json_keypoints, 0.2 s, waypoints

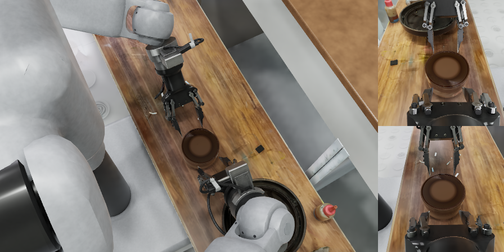R 276 -104 61, 0 67 -75, 100 -1 -1, 58. L 274 2 63, 0 -66 -75, -100 0 0, 58. Camera 106 -327 995, 17 34 -93, 90 -44 0
{"right": {"points": [275.7, -183.8, 151.1, 236.4, -103.7, 61.7, 314.7, -104.2, 61.2]}, "left": {"points": [273.8, 81.9, 152.5, 235.5, 2.2, 62.6, 313.0, 2.3, 62.9]}}

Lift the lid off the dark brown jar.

{"right": {"points": [275.6, -180.1, 151.1, 236.8, -100.0, 61.8, 314.2, -100.3, 61.5]}, "left": {"points": [273.9, 79.0, 152.6, 236.1, -0.8, 62.7, 313.0, -0.5, 63.0]}}
